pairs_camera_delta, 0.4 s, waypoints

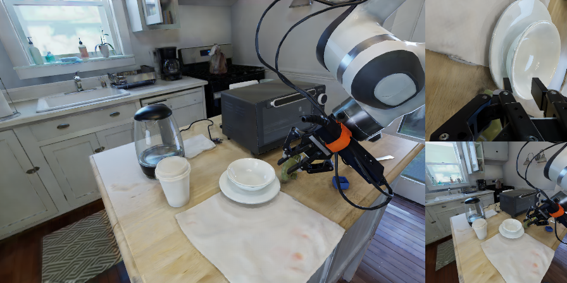R 195 63 541, -52 58 63, -72 -69 3, 30. Camera 404, -6 -89 -46

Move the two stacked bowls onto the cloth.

position x=-29 y=+37 z=+34 rotation rx=-0.1 ry=+0.1 rz=-0.3 grip=+1
